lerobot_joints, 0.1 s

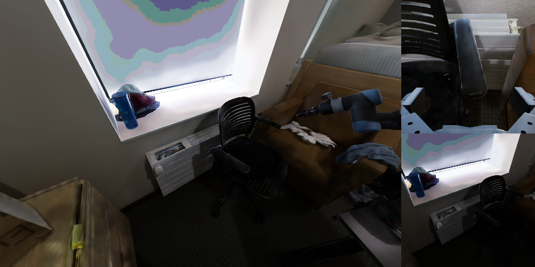R joints -193 -52 116 -193 -60 -28, 685 105 62, 64 36 -68, 45 -89 -5, 85. Camera 119 874 488, 74 -15 -65, -18 -98 2
{"j1.pos": -193.1, "j2.pos": -51.7, "j3.pos": 116.3, "j4.pos": -193.0, "j5.pos": -60.1, "j6.pos": -28.0, "grip.pos": 100}

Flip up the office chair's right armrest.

{"j1.pos": -192.8, "j2.pos": -43.2, "j3.pos": 109.1, "j4.pos": -196.2, "j5.pos": -55.1, "j6.pos": -33.2, "grip.pos": 100}
